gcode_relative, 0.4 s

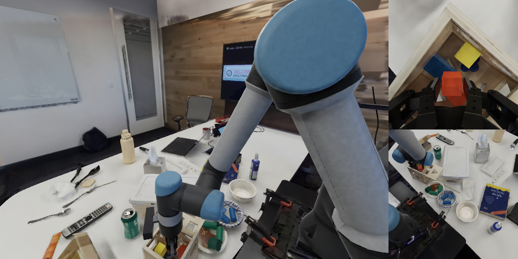R 388 300 103, 0 0 -100, 78 -63 0, 37. Camera 100 526 684, 61 -71 -36, -75 -66 1

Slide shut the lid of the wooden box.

G91 G1 X-0.7 Y-0.7 Z43.7 A-0.1 B0.1 C0.0 S36.3
